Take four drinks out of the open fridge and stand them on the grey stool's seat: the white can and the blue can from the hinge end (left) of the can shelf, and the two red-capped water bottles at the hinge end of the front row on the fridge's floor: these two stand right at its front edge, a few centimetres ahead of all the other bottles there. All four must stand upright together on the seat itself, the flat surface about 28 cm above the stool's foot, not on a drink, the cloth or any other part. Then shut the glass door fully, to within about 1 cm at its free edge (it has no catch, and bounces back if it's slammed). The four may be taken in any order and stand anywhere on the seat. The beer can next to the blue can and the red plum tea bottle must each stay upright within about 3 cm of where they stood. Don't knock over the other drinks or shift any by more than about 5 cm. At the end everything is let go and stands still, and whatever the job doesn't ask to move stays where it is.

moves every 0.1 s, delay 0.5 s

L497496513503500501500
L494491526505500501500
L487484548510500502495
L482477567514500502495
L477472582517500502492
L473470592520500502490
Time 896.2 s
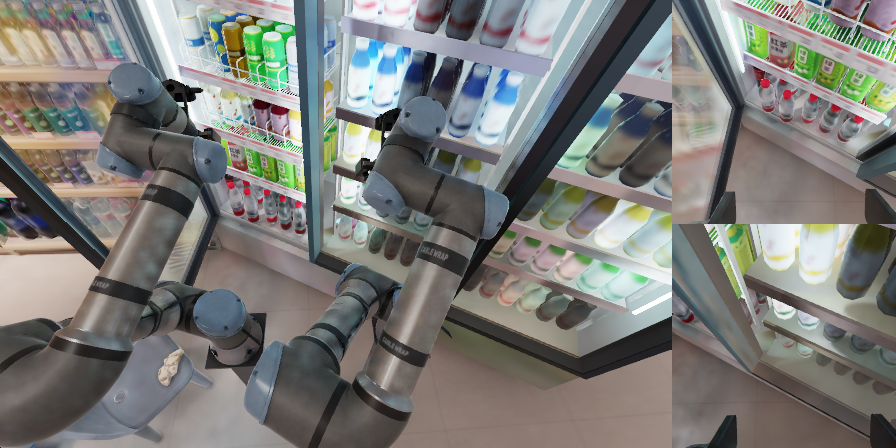C552 R539646402495588547600503506087 L415644423497586550600499508087

L470469597521501502493
L468468599522501502495
L467468600522502502494
L466468600523502502500
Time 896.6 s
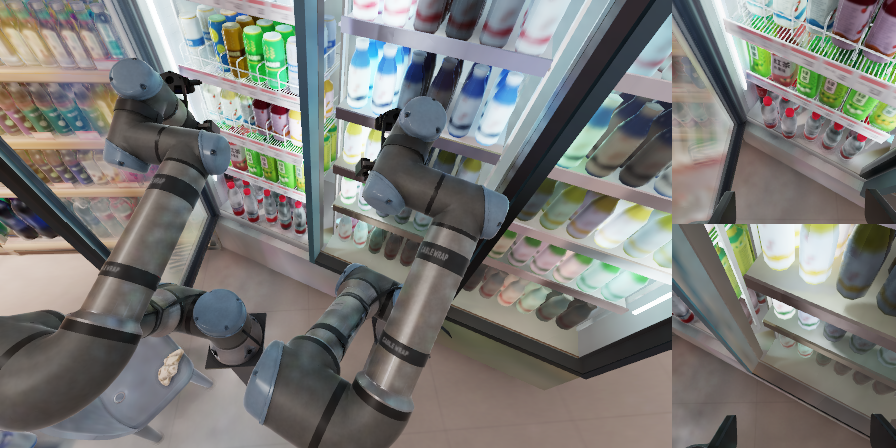C552 R539646402495588547600503506087 L413641433495583556600500508085

L465469600524503502495
L463469600525503502495
L462470600527504502494
L460471599529504501495
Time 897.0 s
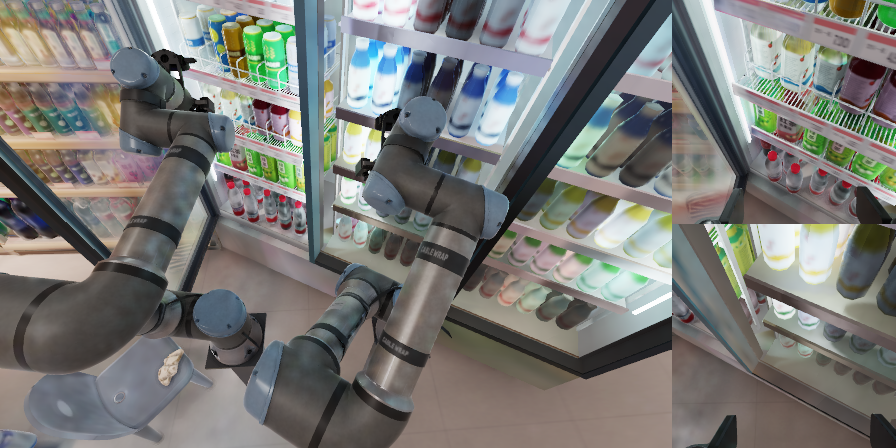C552 R539646402495588547600503506087 L406634455495572569600500508077

L462474600528505501500
L463476600527505501500
L472482600521504501500
L479488599516503501500
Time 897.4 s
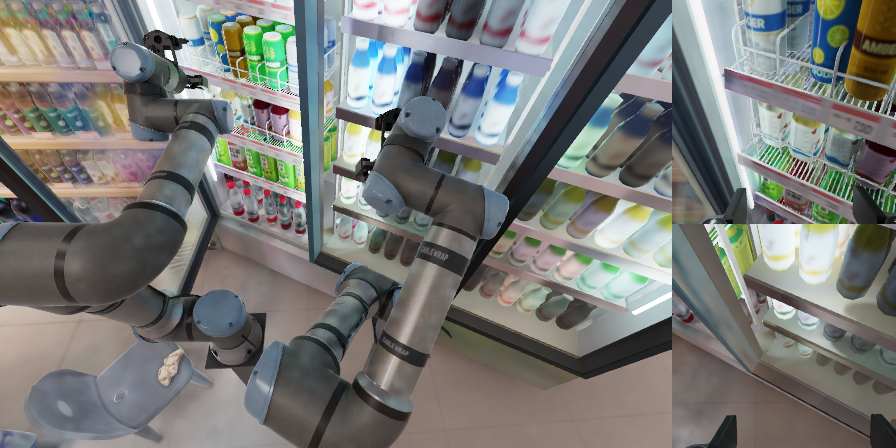C552 R539646402495588547600503506087 L398626480495557582600500506073

L487493587510502501500
L493497576506501500500
L496499553503500500500
L498500534
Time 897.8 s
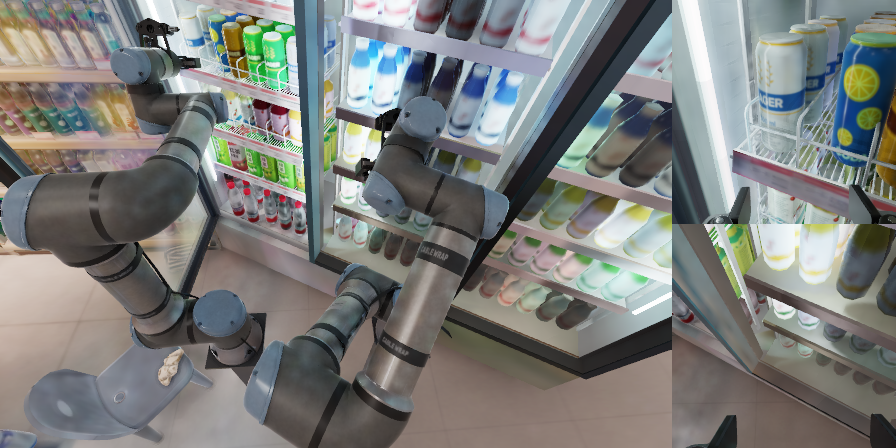C552 R539646402495588547600503506087 L389620504498537593600499502069

L500500519
L500501510
L500500505
L500500502
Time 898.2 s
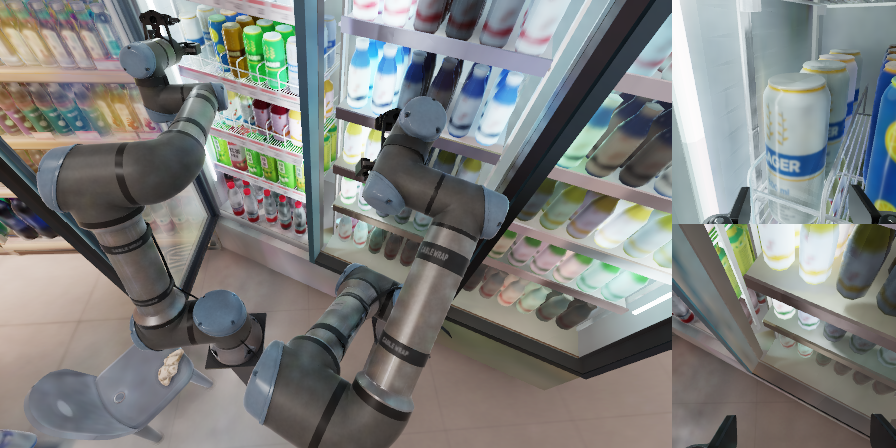C552 R539646402495588547600503506087 L385617524500527596600500500069

hold
hold
hold
hold
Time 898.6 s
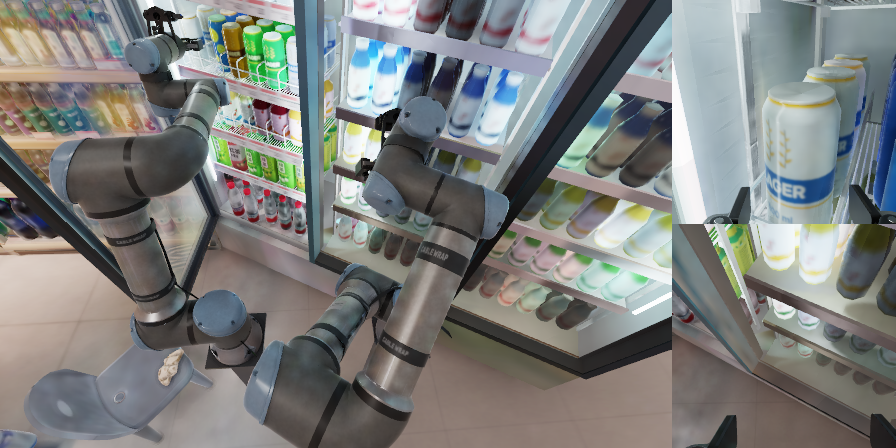C552 R539646402495588547600503506087 L385617532500526597600500500069

hold
hold
hold
hold
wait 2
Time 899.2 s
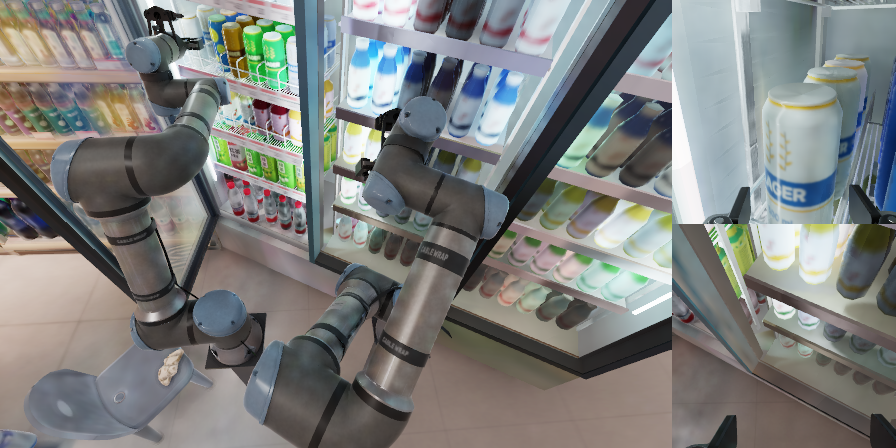C552 R539646402495588547600503506087 L385617533500526597600500500069

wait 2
L501499510501502500505
L502499519502503500505
L503499527502504500507
L503501532501503500507
L502501531
L502502528
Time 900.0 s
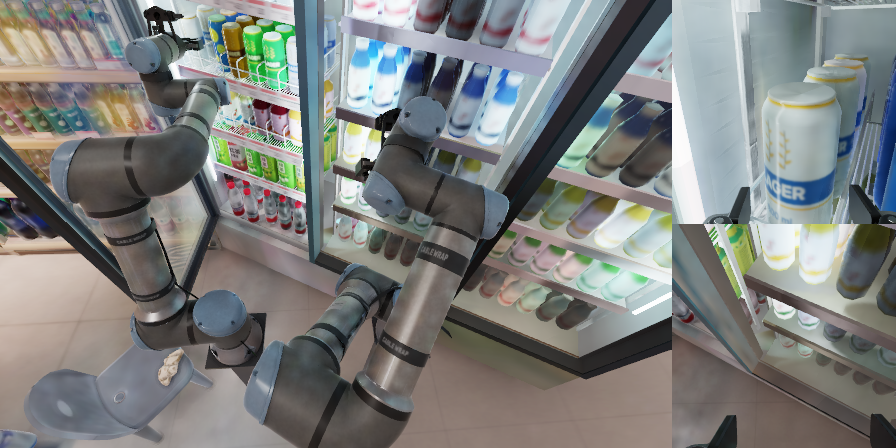C552 R539646402495588547600503506087 L385617532500526597600500500069

L502502524
L502502522
L501502516
L501502512
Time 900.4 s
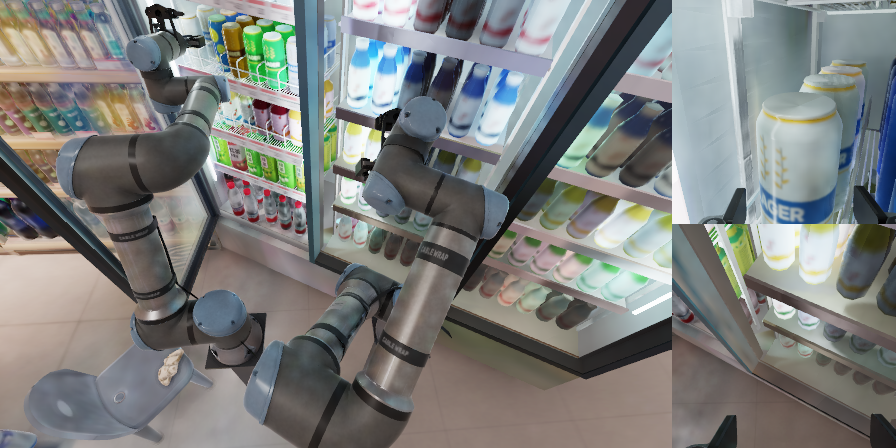C552 R539646402495588547600503506087 L386616537502524597600499498075

L501503508500500501460
L501503505500500501460
L501503503500500500460
L500502502
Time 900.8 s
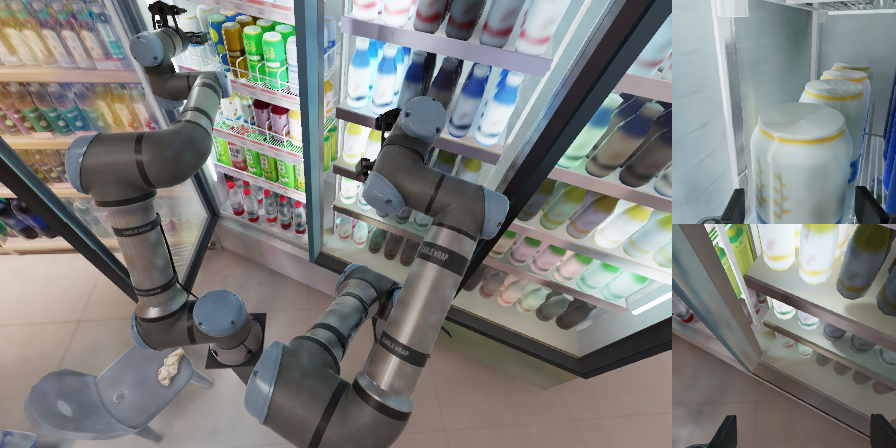C552 R539646402495588547600503506087 L386616543503524597600499497076

L500502502500500500460
L500502502500500500460
L500502501500500500460
L500502501500500500460
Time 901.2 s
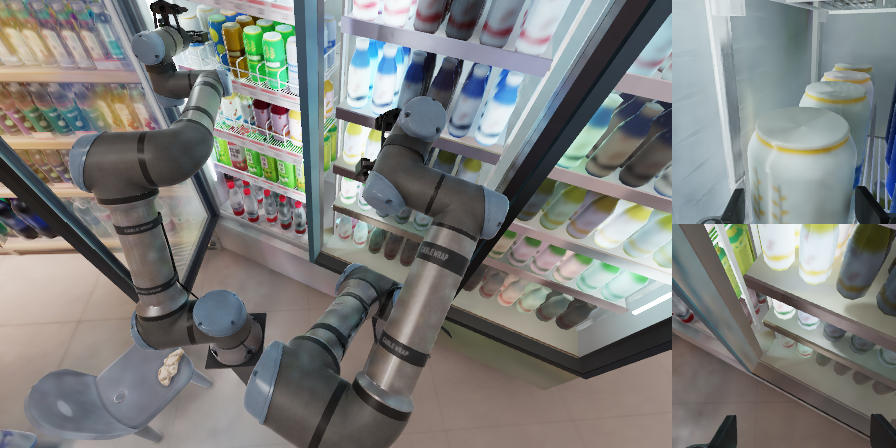C552 R539646402495588547600503506087 L386616545503524597600500497071

hold
hold
hold
hold
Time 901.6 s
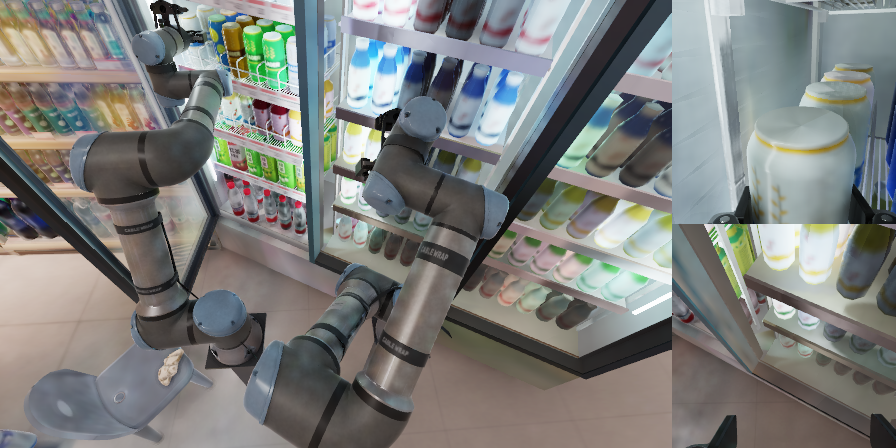C552 R539646402495588547600503506087 L386616546503524597600500497064

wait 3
L500493500
L500484500
L500473500
L500462499
L500458498
L500457498
L500465497
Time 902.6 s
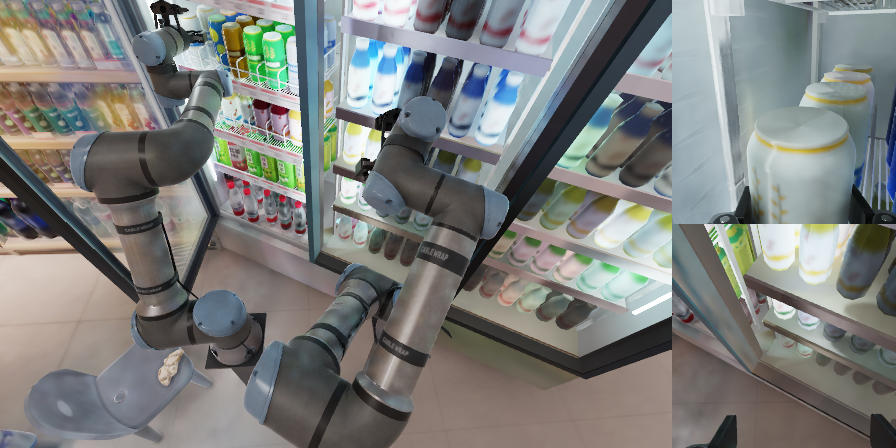C552 R539646402495588547600503506087 L386616546503523597600500497064

L500474497
L500482497
L500488497
L500491497
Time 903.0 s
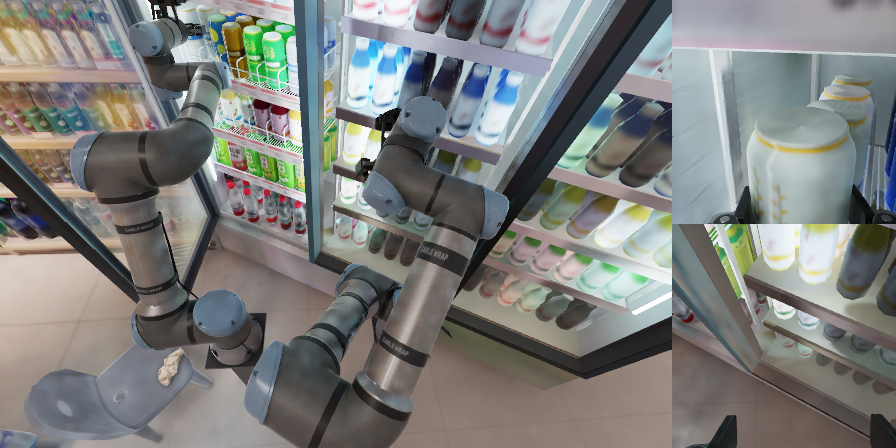C552 R539646402495588547600503506087 L386612547503525597600500497064

L500495498
L500498499
hold
L500502500
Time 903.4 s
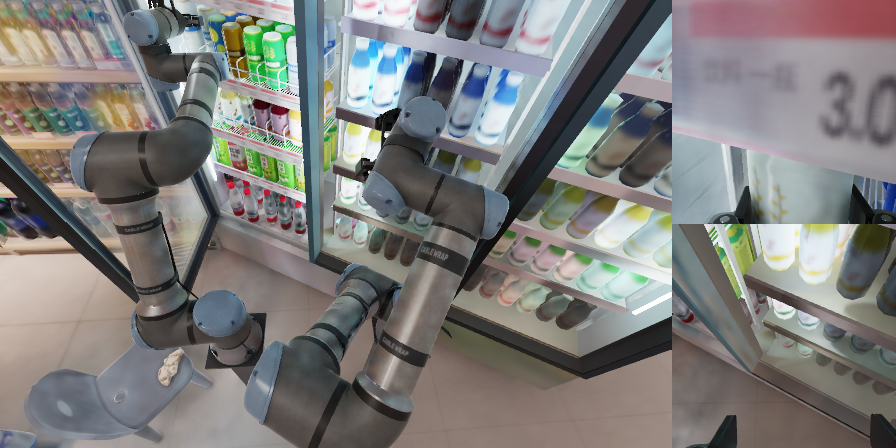C552 R539646402495588547600503506087 L386605546503525597600500497064

L500503500
L500503500
L500503500
hold
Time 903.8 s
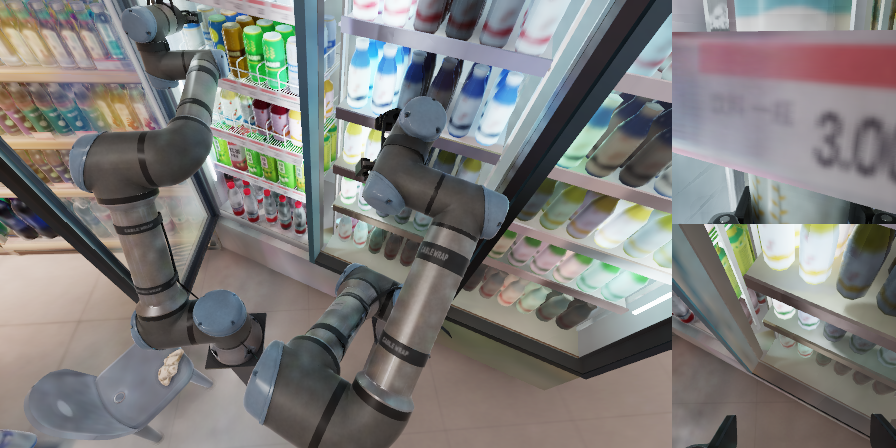C552 R539646402495588547600503506087 L386602546503524597600500497064

hold
hold
hold
hold
L496499486
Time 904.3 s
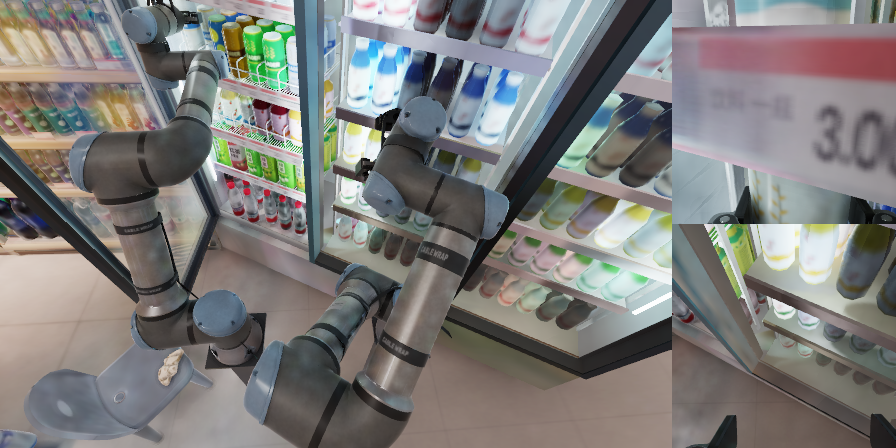C552 R539646402495588547600503506087 L386603546503524597600500497064

L492499472
L489500454
L486500441
L487500426
L488500415
L489503404
L489506396500501500490
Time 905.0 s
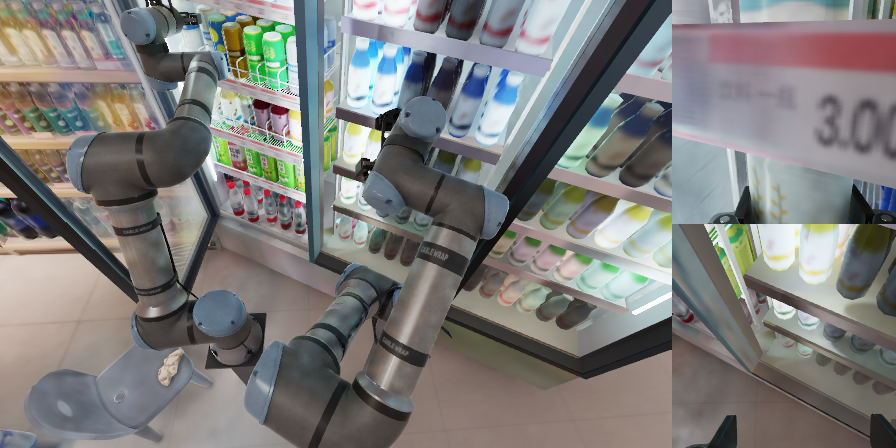C552 R539646402495588547600503506087 L386603544503524597600500497064

L490514393500502500490
L491521391500503500490
L492529392500504500490
L493536392500505501490
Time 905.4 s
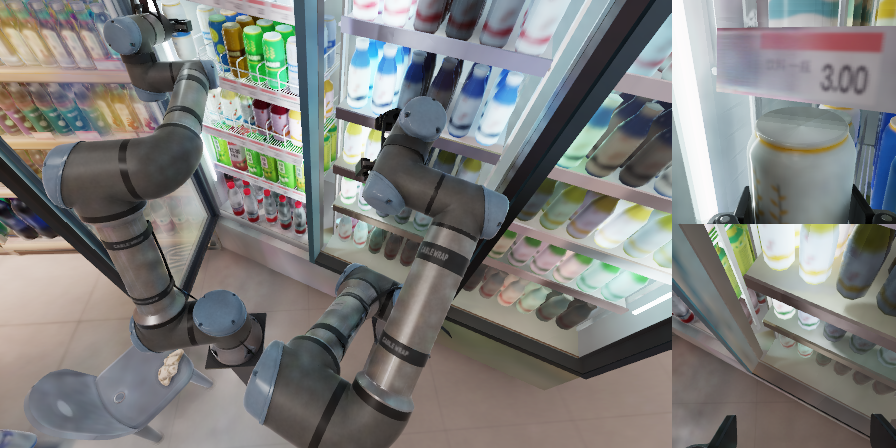C552 R539646402495588547600503506087 L382603527503524597600500497064

L494541394500505501490
L494545395500505501490
L496548396500504500490
L497549397500503500490
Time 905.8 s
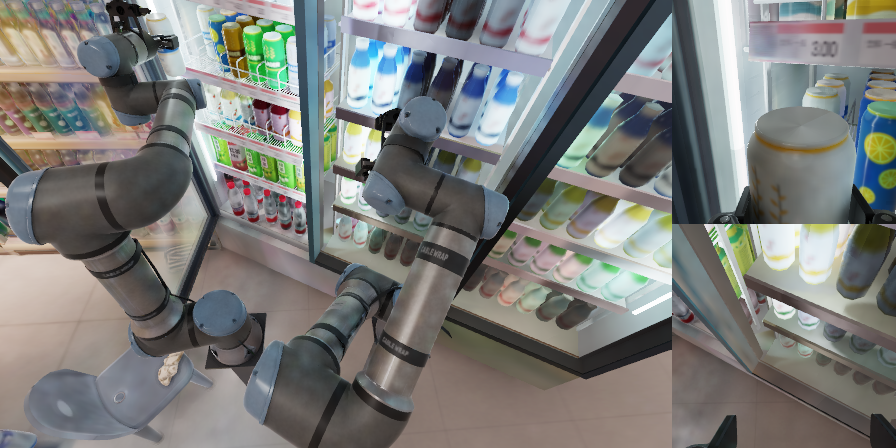C552 R539646402495588547600503506087 L380605501504524597600499496064

L499551398
L500552398
L502554399
L504554400501500500490
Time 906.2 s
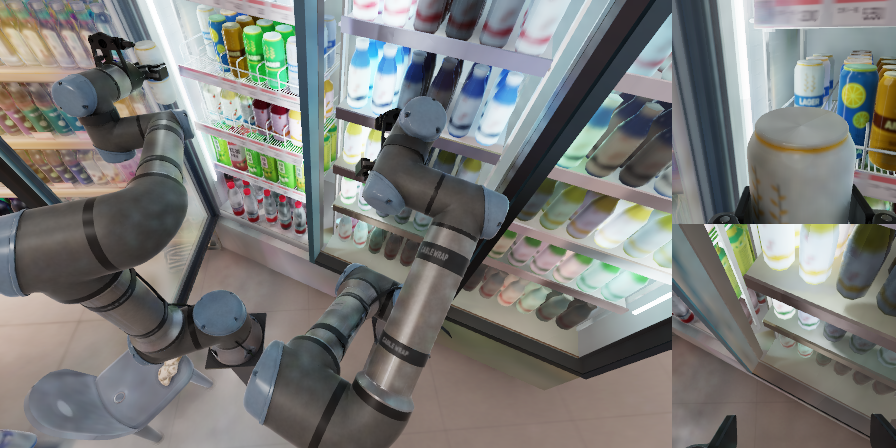C552 R539646402495588547600503506087 L378613479507524597600500492064

L505555400502498500490
L505555400503497500490
L504554400503494500490
L502554400503492500490
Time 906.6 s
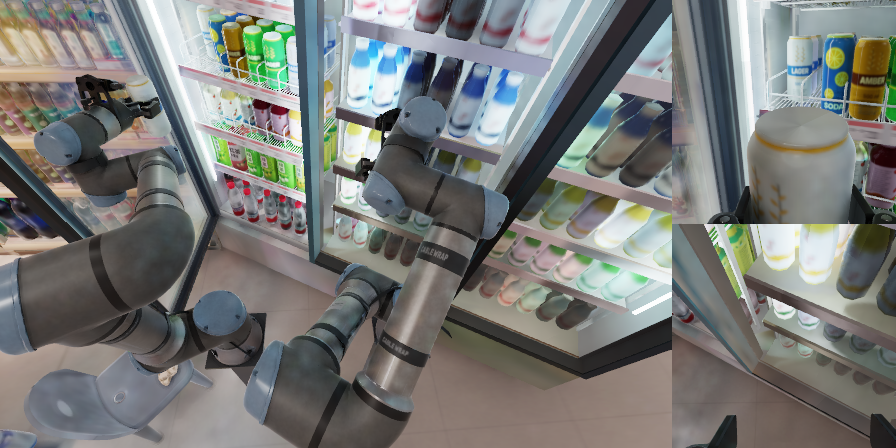C552 R539646402495588547600503506087 L377626451510524597600500490064

L498552399503489500490
L494550398503487500490
L488548398502483500490
L482546399501481500490
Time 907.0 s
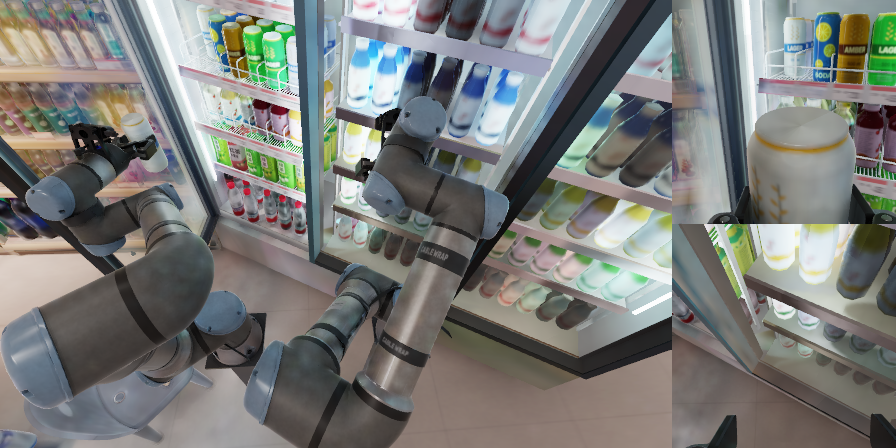C552 R539646402495588547600503506087 L378639426509522597600500491064

L474545400500478500490
L466544402498476500490
L457546406496474499490
L450548410495472498490
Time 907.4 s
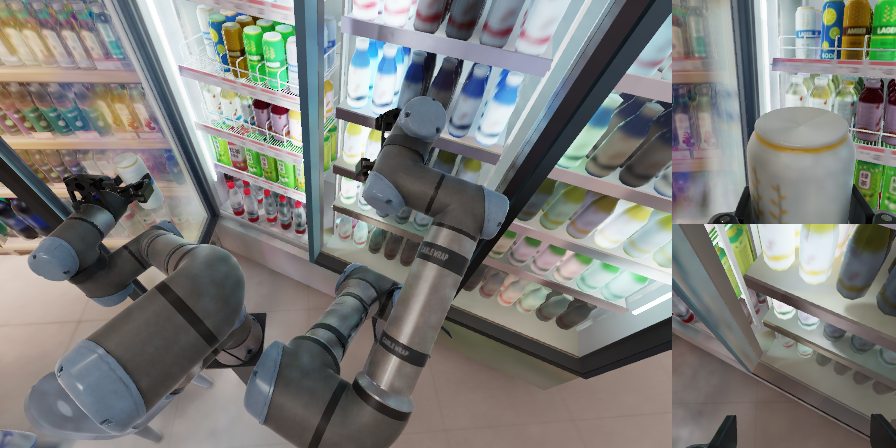C552 R539646402495588547600503506087 L377652402500520598600500500064

L442553419494472497490
L436557426494472497490
L430564438495473497490
L426569447496474498490
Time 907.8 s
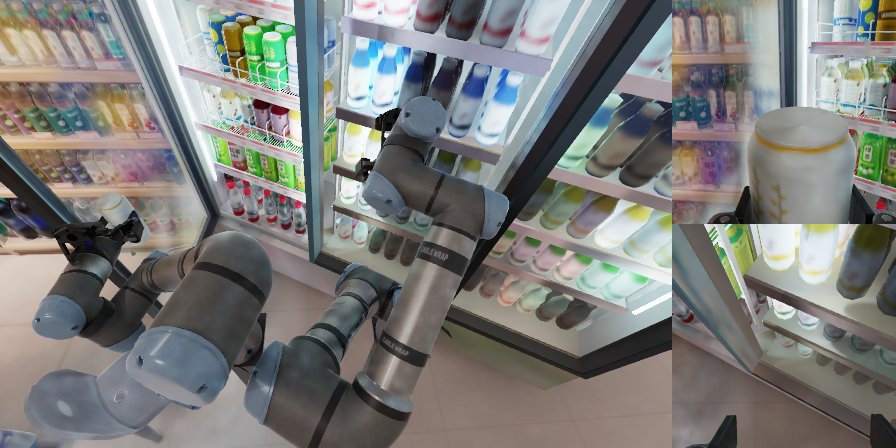C552 R539646402495588547600503506087 L371663377483520596598500518064

L425575459497476498490
L424579469498477499490
L426584477499479499490
L428587483500480499490
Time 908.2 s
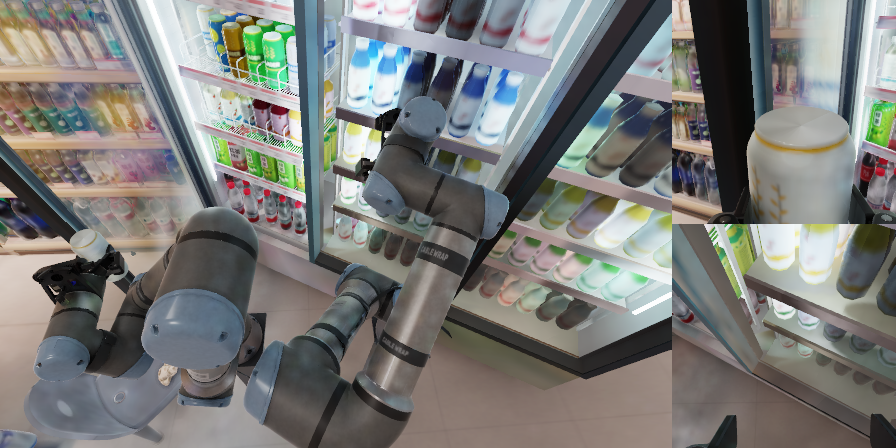C552 R539646402495588547600503506087 L359673360464524590593500537064

L432591487500481499490
L436594490500482500490
L441598491500483500490
L445601491500483499490
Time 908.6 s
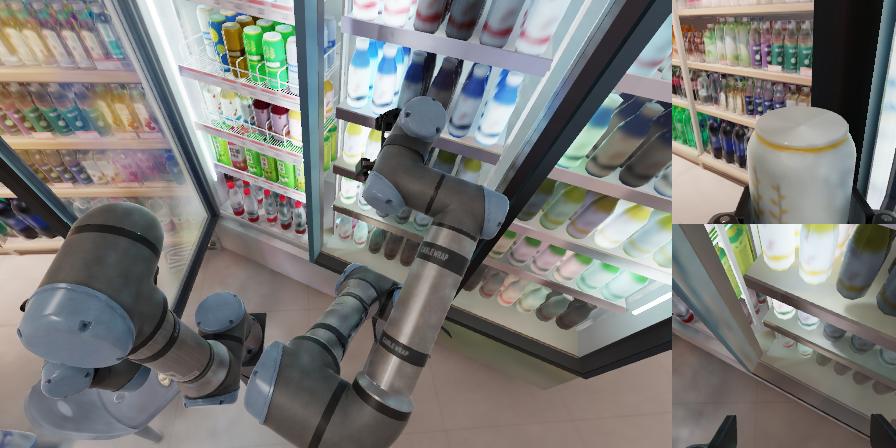C552 R539646402495588547600503506087 L341689347446528579583500556064

L451604491500483499490
L456606490500483499490
L463609490500484499490
L468610489500484499490
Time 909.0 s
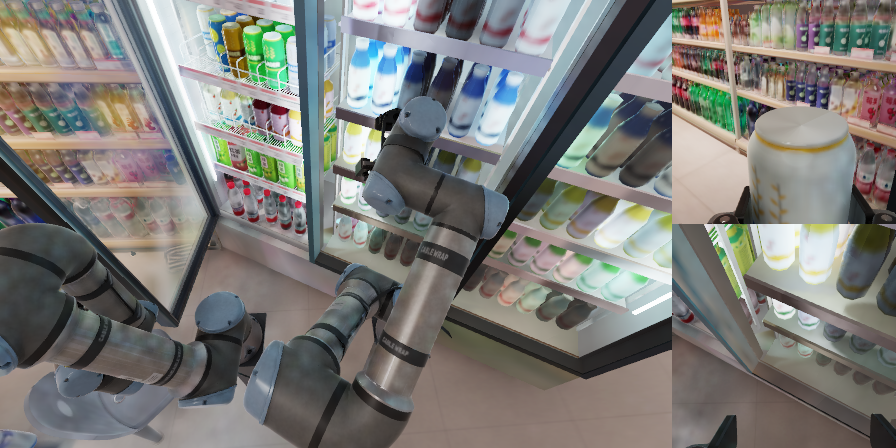C552 R539646402495588547600503506087 L322713343433529568571500570064

L475612489500485499490
L480613488500486500490
L487614488501487501490
L492615488501488502490
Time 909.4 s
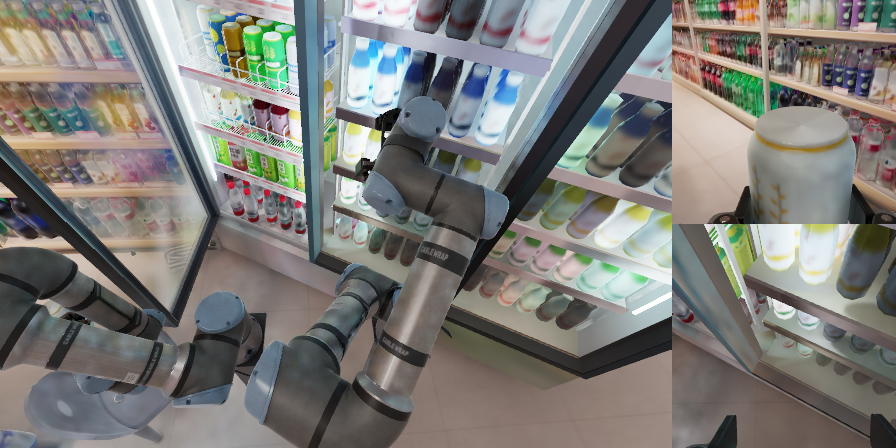C552 R539646402495588547600503506087 L309737341424529558560500580064

L498615488501490502490
L501615488502491503490
L504613489502492503490
L506610491502493503490
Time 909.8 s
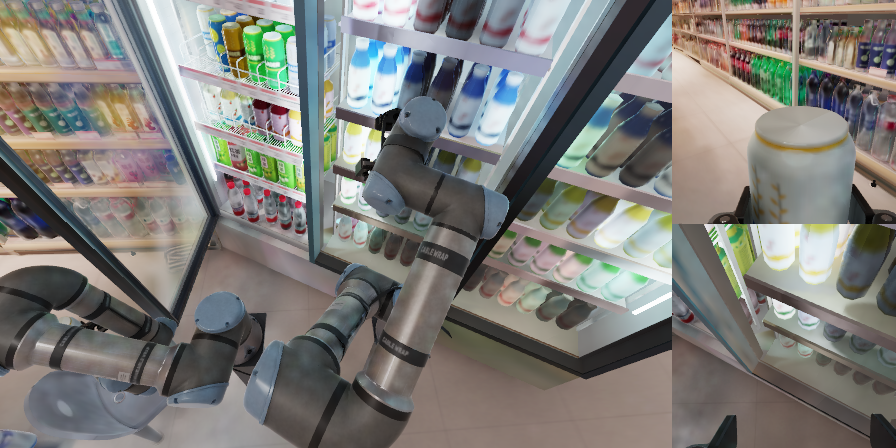C552 R539646402495588547600503506087 L301763338417530547550500587064

L506595493501495503490
L506580495501497502490
L505561497
L504546498
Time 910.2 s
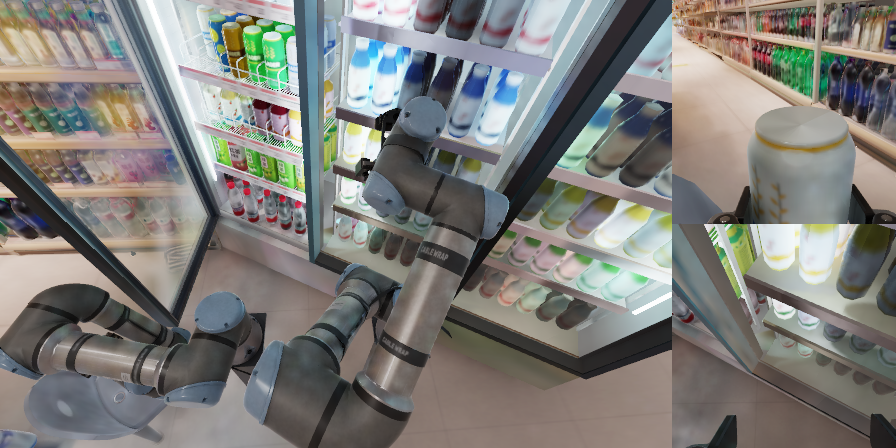C552 R539646402495588547600503506087 L299787336413528541542500591064

L503531499
L503519499
L502511499
L502507499
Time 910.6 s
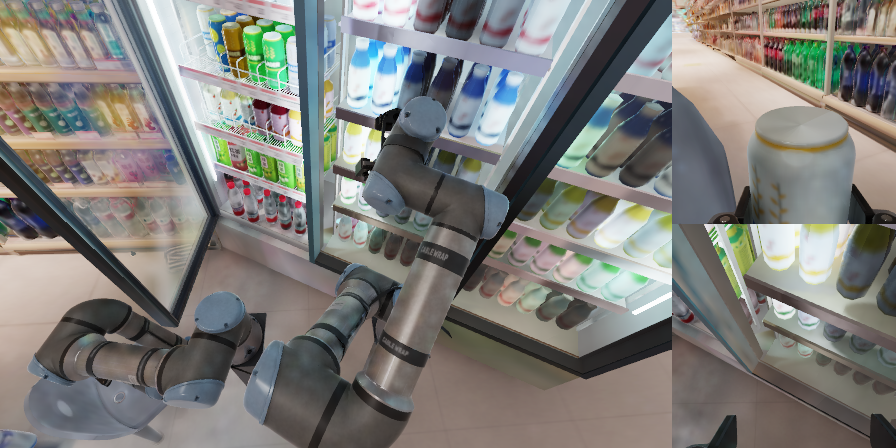C552 R539646402495588547600503506087 L300814334410524536537500593064

L502504499
L502504499
L502503500
L501502500
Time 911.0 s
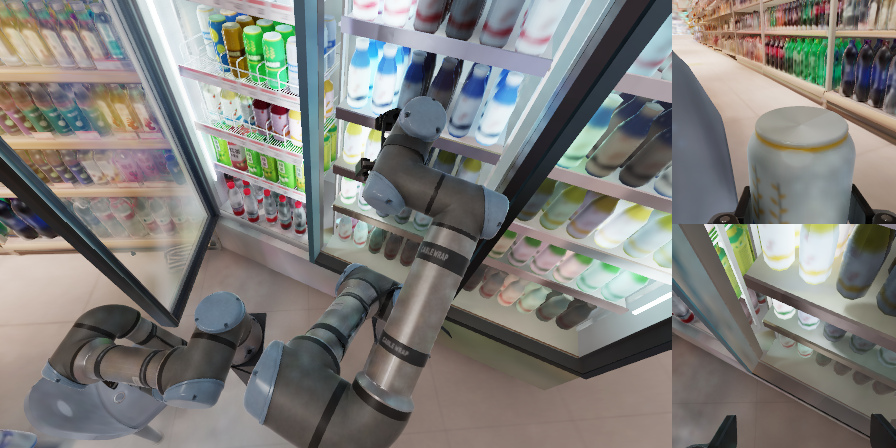C552 R539646402495588547600503506087 L301822333410524536537500593064

hold
hold
hold
hold
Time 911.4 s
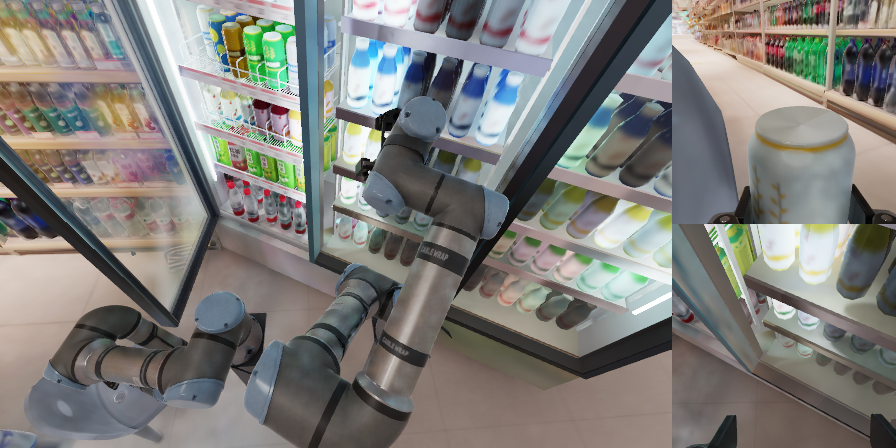C552 R539646402495588547600503506087 L301823333410524536537500593064

L500499500500500500521
L500499500500500500521
L500499500500500500521
L500499500500500500521
L499499500500500500520
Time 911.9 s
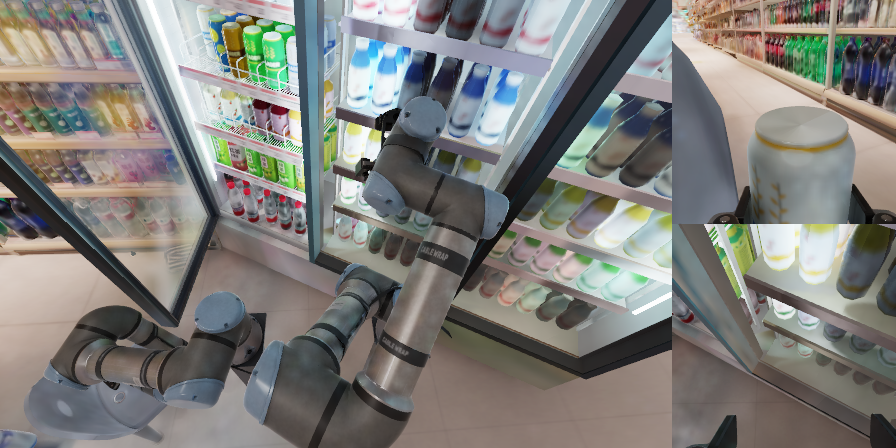C552 R539646402495588547600503506087 L301824333410524536537500593064

L499499500500500500506
hold
hold
hold
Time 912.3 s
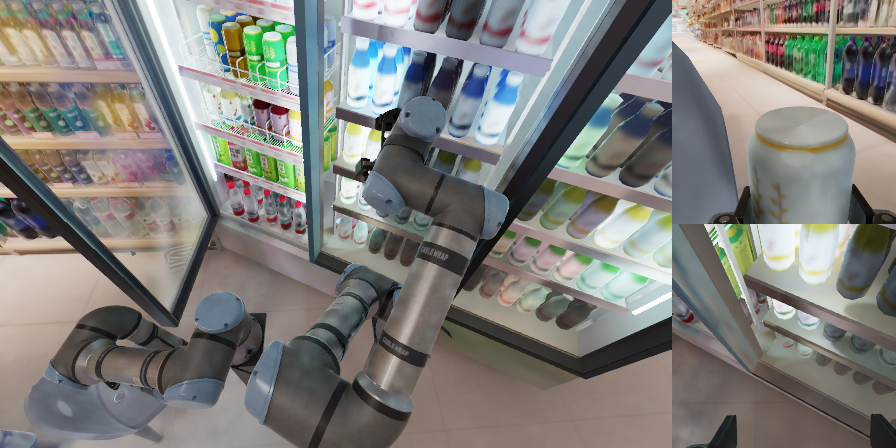C552 R539646402495588547600503506087 L301824333410524536537500593064

hold
L501485500
L501469501
L503444503498501496500
L505424505497503493500
L511411510493507486500
L517403514490510480500
L526404519487514475500
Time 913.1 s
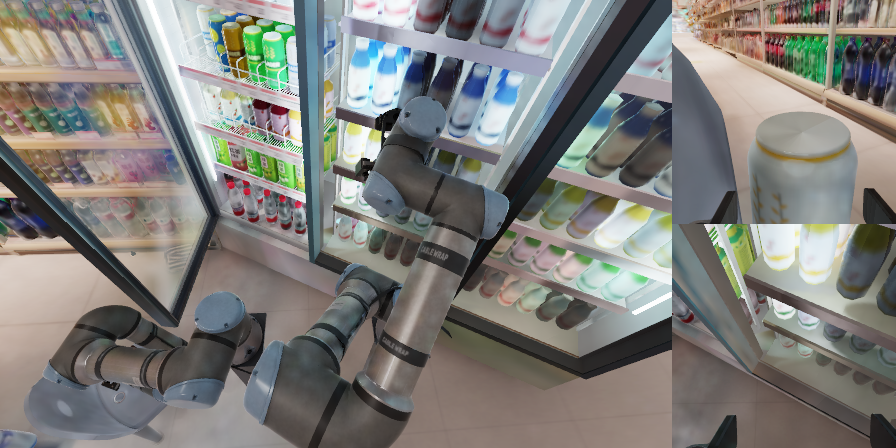C552 R539646402495588547600503506087 L301823333410525536537500593085

L534407522484517471500
L544414525482520470500
L552420526481523470500
L558428525481525473500
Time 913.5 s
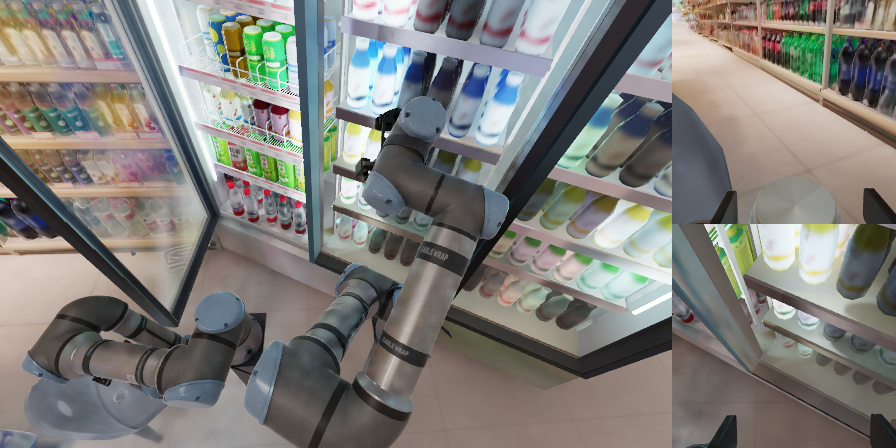C552 R539646402495588547600503506087 L302806334412531537539500592085

L562434523481526475500
L565439520482528479500
L567443518482529482500
L568445515483530485500
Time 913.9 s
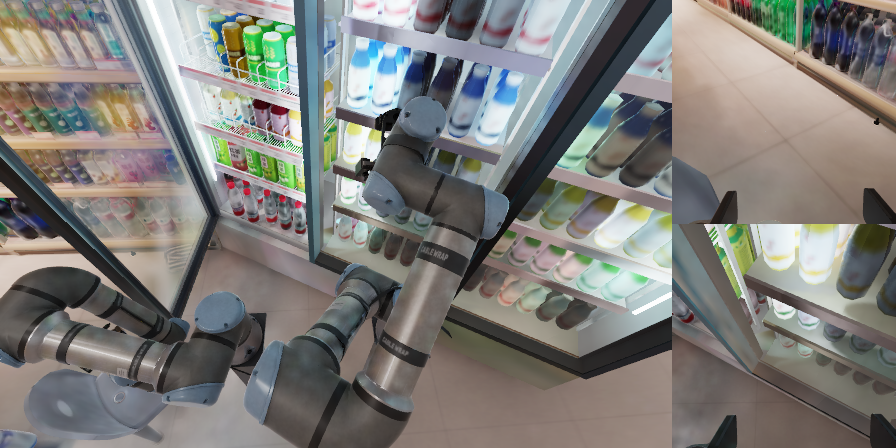C552 R539646402495588547600503506087 L308784339427554542551500586085

L569447513484531487500
L570446512485533490500
L571445512486534491500
L574441515488535494500
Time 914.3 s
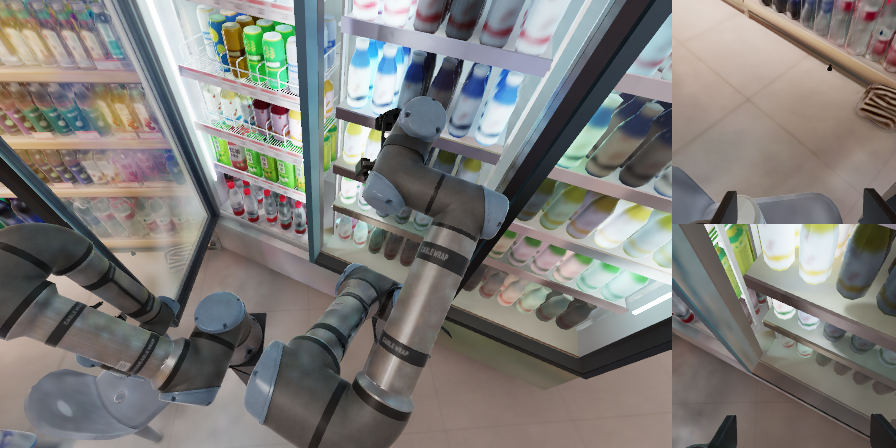C552 R539646402495588547600503506087 L319769345448573545566500576085

L578438518490537496500
L581437527495537498500
L583437534499538500500
L579438546504536500494
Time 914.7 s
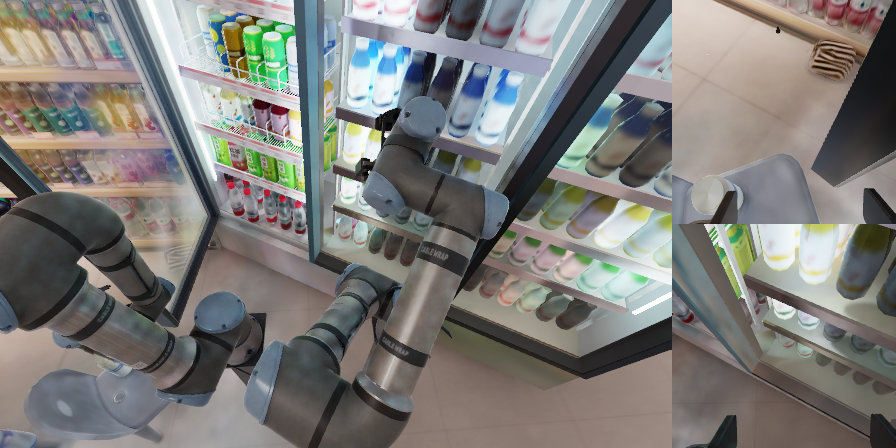C552 R539646402495588547600503506087 L337753349472585544584500554085

L575439556508533501494
L564439567511529500492
L555439575514526500490
L542437583514521499494
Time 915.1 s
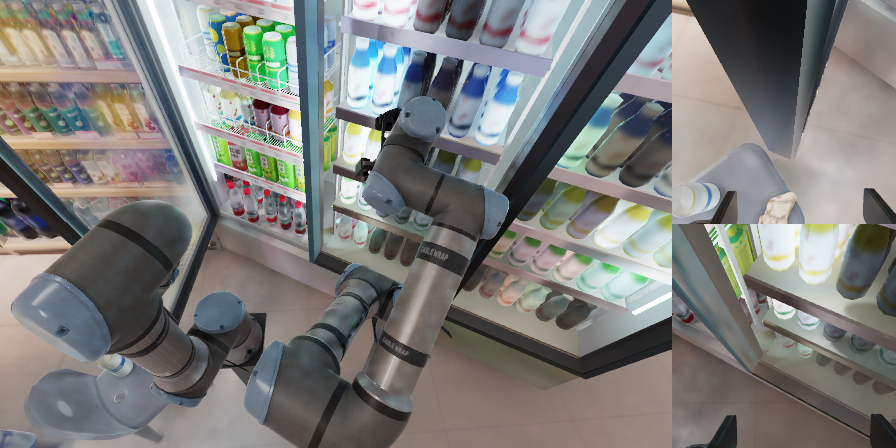C552 R539646402495588547600503506087 L354738354488590543596500527085

L533436587515518498500
L524435590514515498495
L519434592514512497500
L514433594513510497495
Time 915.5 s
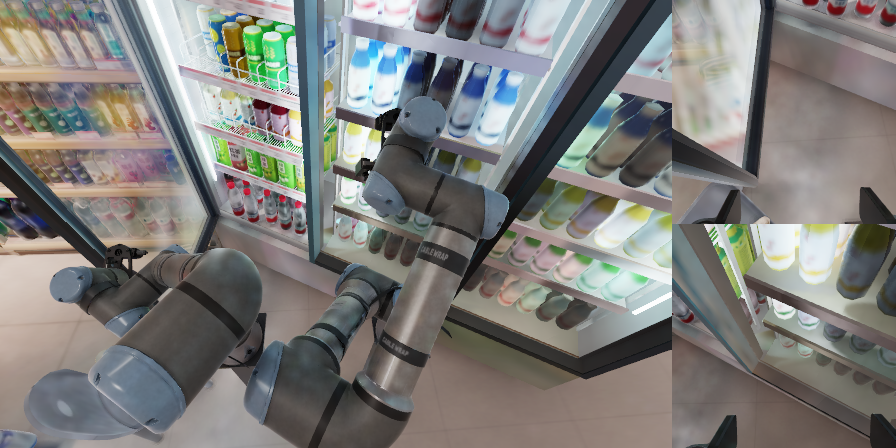C552 R539646402495588547600503506087 L372724367501587549600500499080

L511433594513508497495
L510433594513507497494
L509432594512506497495
L509431594512504497494
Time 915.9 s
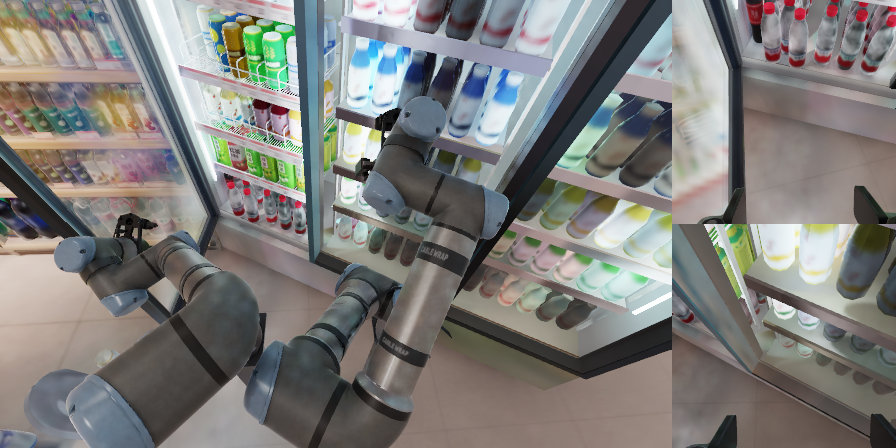C552 R539646402495588547600503506087 L380709387510581558599500483075

L510430593512503497495
L511430592512503497494
L512429591512502496495
L513429591512502496495
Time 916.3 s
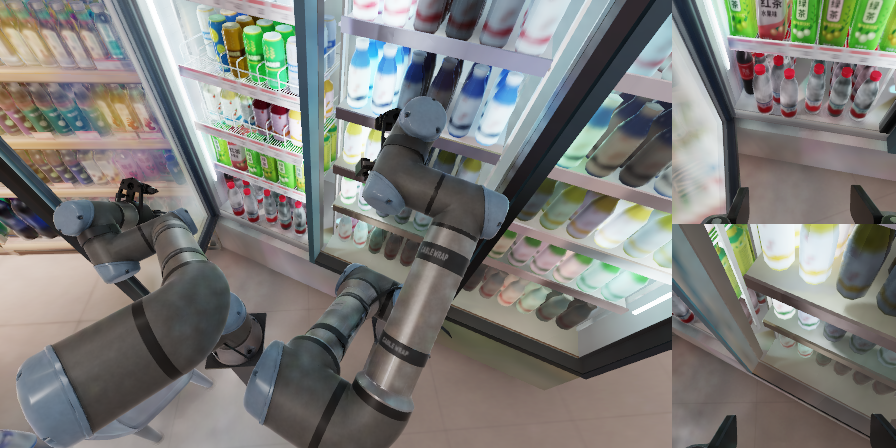C552 R539646402495588547600503506087 L383693410516574566597500476070

L514428591512502496495
L514428590512502496500
L514428590512502497500
L512428590512503496500
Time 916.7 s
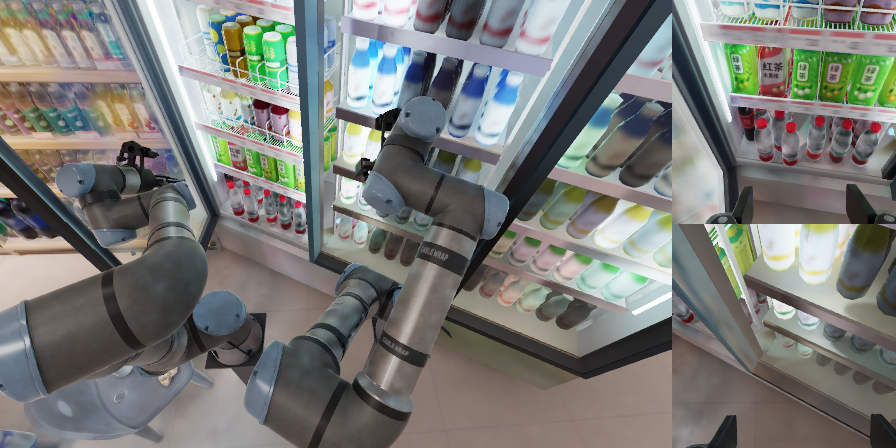C552 R539646402495588547600503506087 L385676432520566572596500473066

L511429591512504496500
L509430592513505496500
L509430592513507496500
L508433593513508495500
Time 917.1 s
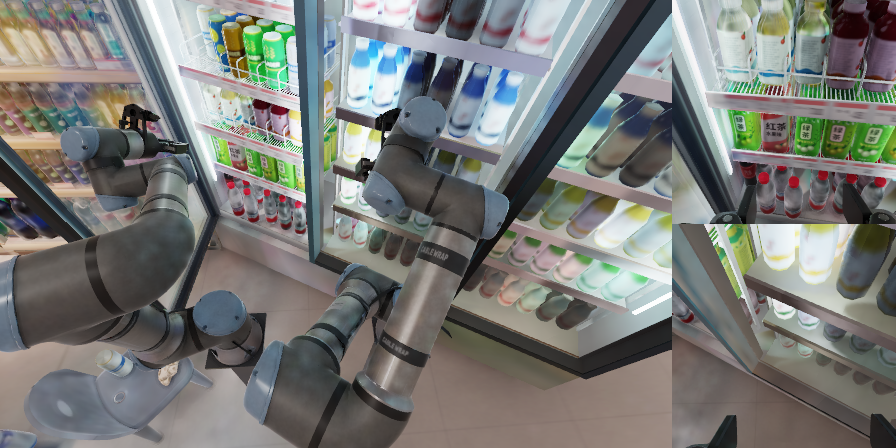C552 R539646402495588547600503506087 L387661451523559577596500471062

L508435594513510495500
L512442593512511495500
L515449591511512495500
L522462583508513496500
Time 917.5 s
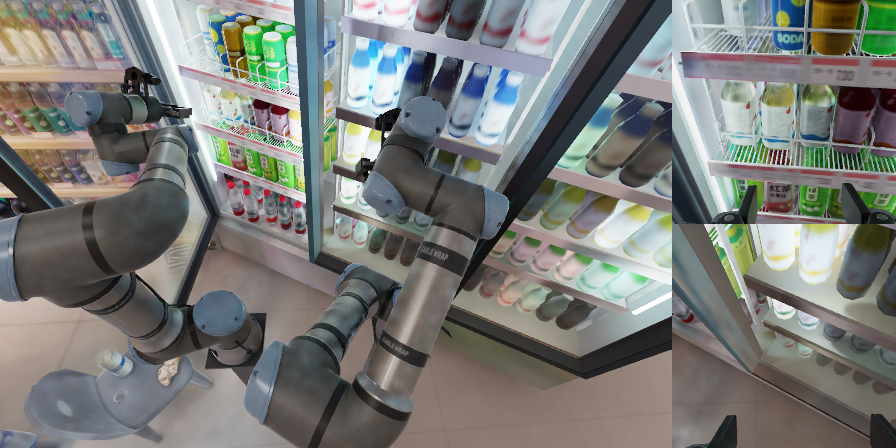C552 R539646402495588547600503506087 L390641475528549583595500469061

L528474577506514497500
L531486565503515498500
L531493556502515499500
L524498539501511500500
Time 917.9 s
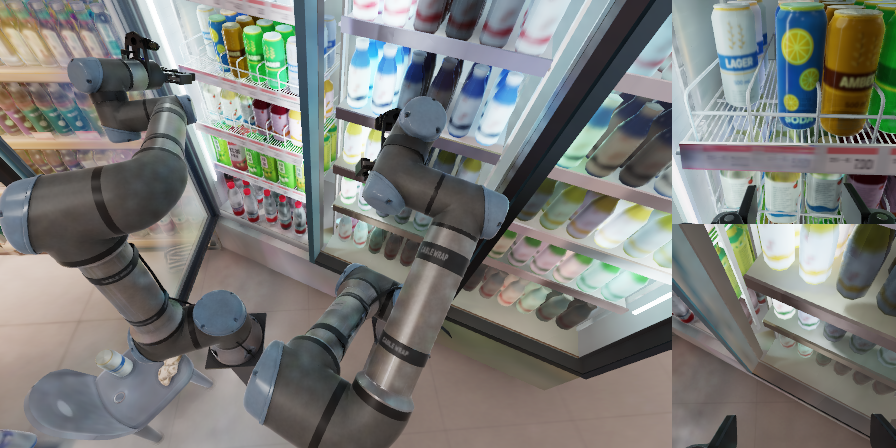C552 R539646402495588547600503506087 L392626497536539585592500461061

L516500525500508500500
L510501514500504500500
L505502508
L503502505
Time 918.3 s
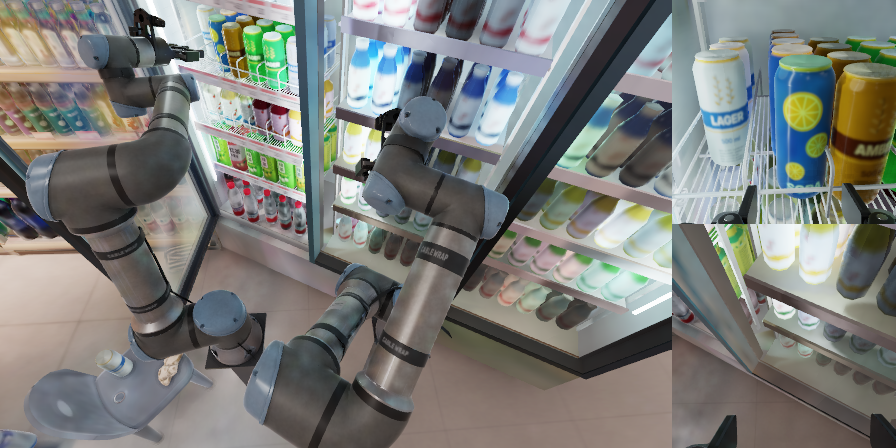C552 R539646402495588547600503506087 L397618514545533583588499453061

L502502503
L501501502
hold
hold
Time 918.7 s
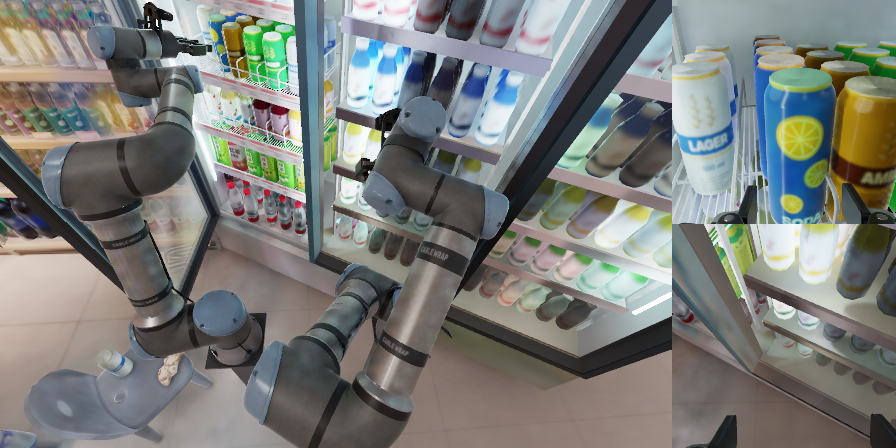C552 R539646402495588547600503506087 L402617523552532579583499445061

hold
hold
hold
L505500507500502500500
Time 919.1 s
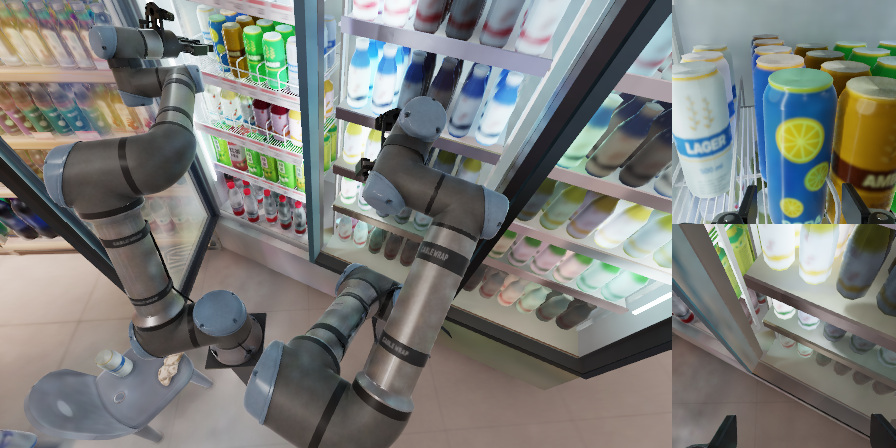C552 R539646402495588547600503506087 L403617524553532579583499444061

L511500514500503500500
L516499520500504500500
L518500524500504500500
L517500523
L516500521
L514500518
L512500516
L508500512
